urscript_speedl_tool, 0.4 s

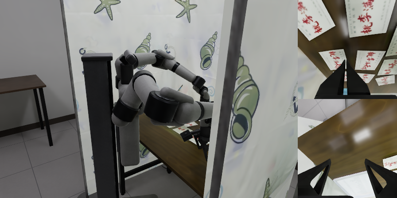R 242 537 782, -1 100 -2, -14 2 99, 89. L 345 565 1223, 0 100 9, -93 4 -37, 3. Base. Camera 616, 0 34 94, 100 0 0

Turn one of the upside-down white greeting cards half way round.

speedl(in_tool([0.000, 0.000, 0.000, 0.00, 0.00, 0.00]), a=5) # right
rq_move(3) # right
speedl(in_tool([0.011, -0.011, 0.035, -0.01, -0.01, 0.02]), a=5) # left
rq_move(250) # left
set_base([0.000, 0.000, 0.000])
